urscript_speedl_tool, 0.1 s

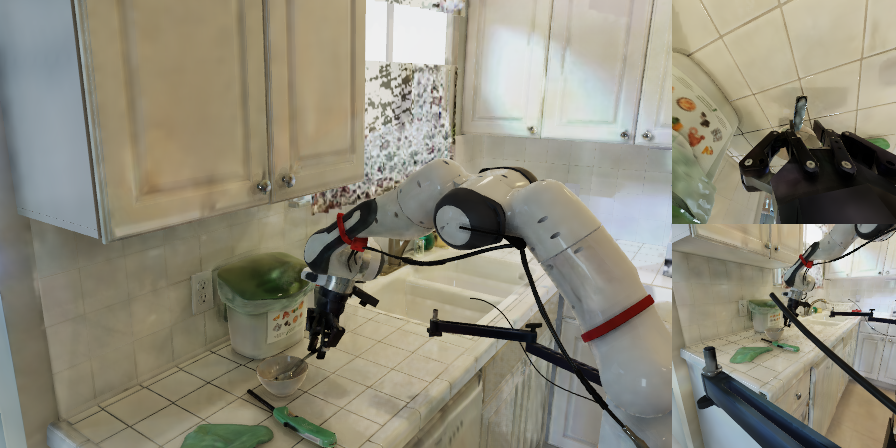R -49 652 1242, -28 96 -11, 56 7 -83, 40. Camera 736, 0 25 97, 100 0 0

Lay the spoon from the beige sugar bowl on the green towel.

speedl(in_tool([0.000, -0.002, -0.007, 0.00, 0.00, 0.00]), a=5)
rq_move(139)
